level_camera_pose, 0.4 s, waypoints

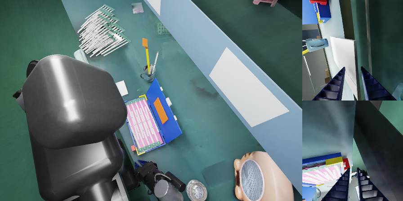R -77 895 38, -50 77 41, -82 -28 -50, 18. L -372 967 480, 85 47 24, -46 88 -13, 36. Camera 969, 0 91 42, 100 0 0
R481724259450577541418472450018 L407742370585547524454588487036

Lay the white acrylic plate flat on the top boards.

R481724259450577541418473450020 L408742370585547524454588487035
